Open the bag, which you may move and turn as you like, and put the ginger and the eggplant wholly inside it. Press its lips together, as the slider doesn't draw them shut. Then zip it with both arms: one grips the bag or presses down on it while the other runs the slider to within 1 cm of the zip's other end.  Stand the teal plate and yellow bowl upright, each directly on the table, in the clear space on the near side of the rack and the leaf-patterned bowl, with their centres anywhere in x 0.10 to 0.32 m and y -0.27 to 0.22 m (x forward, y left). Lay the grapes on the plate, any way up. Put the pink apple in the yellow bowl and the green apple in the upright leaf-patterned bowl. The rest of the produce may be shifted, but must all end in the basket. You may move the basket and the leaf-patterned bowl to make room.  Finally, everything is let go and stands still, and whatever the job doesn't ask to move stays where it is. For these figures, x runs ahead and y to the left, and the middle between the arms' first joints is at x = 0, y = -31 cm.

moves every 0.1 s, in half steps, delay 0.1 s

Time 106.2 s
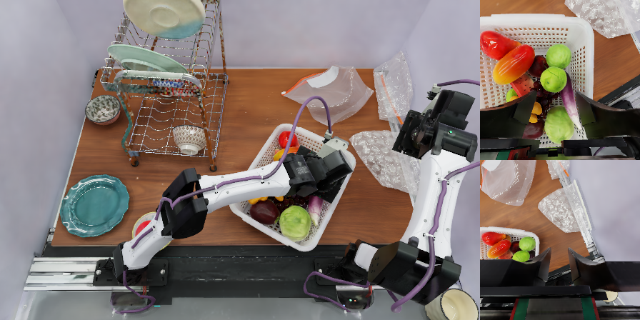C561 R608680359525578558591500460038 L554711350535575557585500447086

L492500507
L495498504
L497498503
hold
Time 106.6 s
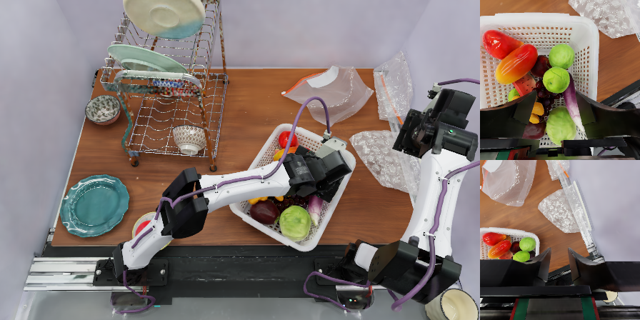C561 R609679359525578558591500460038 L553712351534574558586501448086

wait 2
L499496498
hold
L499496498
L502496499
L502494499
L502494499
L506510507
L512526513
L516536518
L517548522
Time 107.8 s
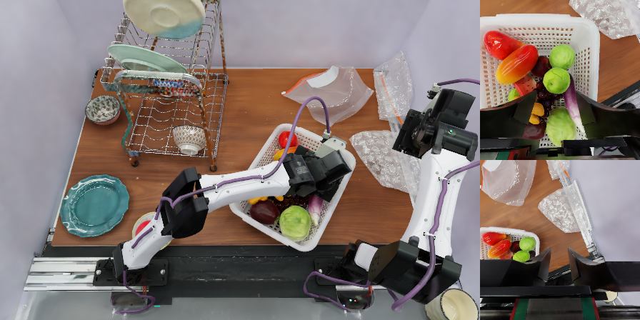C561 R608679359525578558592500460038 L554712352534574558586501449086

L513550517
L512556513
L514554511497504505500
L515550508497504503500
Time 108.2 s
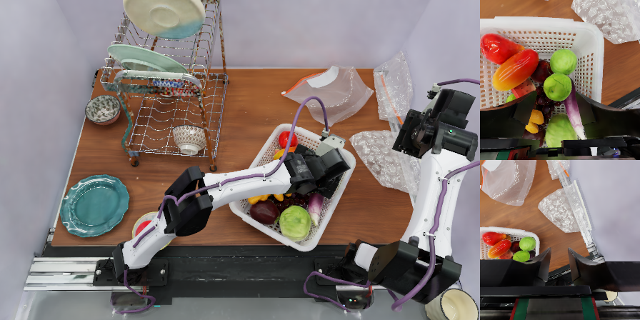C561 R608679359525578558592500460038 L555715355534573559587500450086

L512546505497504505500
L512542505497506503500
L512538505497506503500
L514538506499506502500
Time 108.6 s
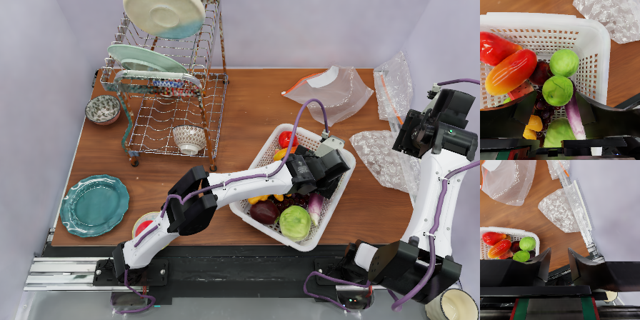C561 R608679359525578558592500460038 L555718356534573559587500451086

L512542505497506503500
L513542502497506503500
L511540501497506503500
L510534499497506503500
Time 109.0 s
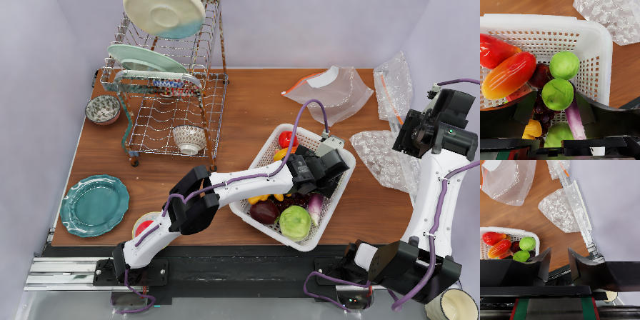C561 R608679359525578558592500460038 L556720357534573560587500451086

L510532497495506504500
L507532496495506504500
L507532496495506504500
L507530496495506504500
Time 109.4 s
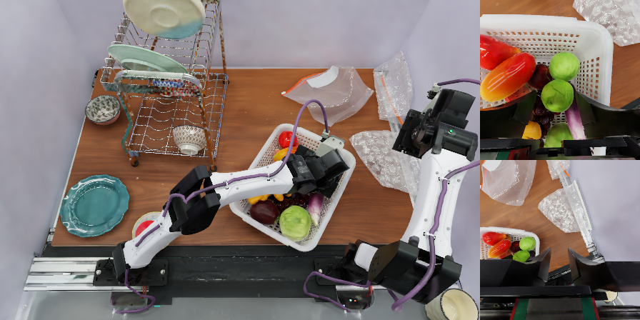C561 R608679359525578558592500460038 L556720358534573560587500450086

L507526496497504503500
L505518496
L506502498
L504496499
